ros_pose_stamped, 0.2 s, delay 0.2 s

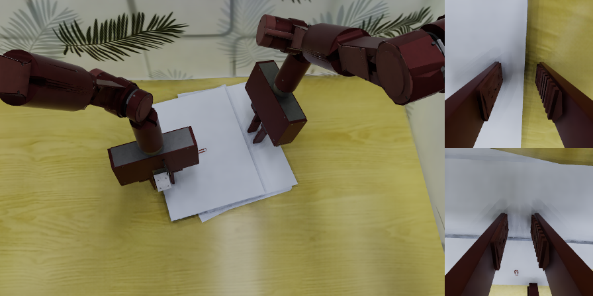R 547 -113 19, -9 27 -96, -94 -33 0, 22. L 435 99 26, 0 0 -100, -27 96 0, 32. Camera 62 -17 893, 46 -2 -89, -4 -100 0
right_pose: {position: {x: 0.5470, y: -0.1130, z: 0.0194}, orientation: {x: -0.807, y: 0.574, z: 0.115, w: 0.083}}
right_gripper: {position: 0.0224}
left_pose: {position: {x: 0.4350, y: 0.0987, z: 0.0263}, orientation: {x: -0.137, y: 0.991, z: 0.001, w: 0.000}}
left_gripper: {position: 0.0320}

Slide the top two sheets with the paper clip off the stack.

right_pose: {position: {x: 0.5469, y: -0.1130, z: 0.0196}, orientation: {x: -0.807, y: 0.574, z: 0.115, w: 0.083}}
right_gripper: {position: 0.0221}
left_pose: {position: {x: 0.4352, y: 0.0987, z: 0.0251}, orientation: {x: -0.133, y: 0.991, z: 0.001, w: 0.000}}
left_gripper: {position: 0.0000}
